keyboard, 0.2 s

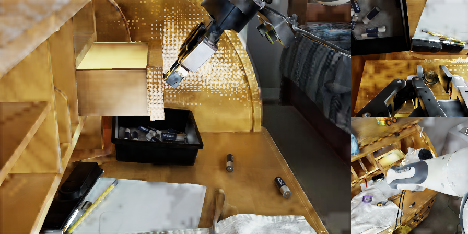R -2 200 690, -61 79 -1, 3 1 -100, 23. Camera 396, 0 37 93, 100 0 0

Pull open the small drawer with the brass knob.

> x23
